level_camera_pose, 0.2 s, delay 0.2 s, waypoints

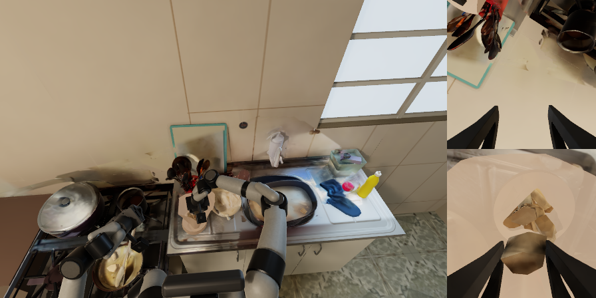R -144 952 523, -9 100 -3, -96 -9 -26, 38. L -339 713 388, -4 63 78, -83 41 -37, 47. Camera 1221, -1 71 71, 100 2 0
R464738381491600497404491474038 L415678347496563578417541463047

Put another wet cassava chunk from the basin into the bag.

R463740381491600498404491474000 L415678347496563578417541462047
